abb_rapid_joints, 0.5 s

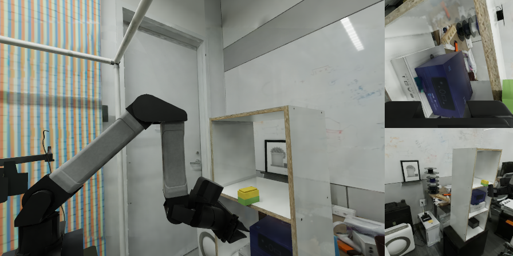R joints -19 138 49 60 -22 -83, 472 -141 -73, 89 8 -46, 46 -29 84, 16. Camera 67 -453 236, 58 81 4, 81 -58 -4
MoveAbsJ [-19.2,138.4,48.9,60.0,-21.7,-82.6], vmax, fine, tool0;
g_MoveTo 15.6;

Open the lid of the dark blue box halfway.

MoveAbsJ [-19.9,156.9,66.5,62.3,-23.6,-94.2], vmax, fine, tool0;
g_MoveTo 14.9;
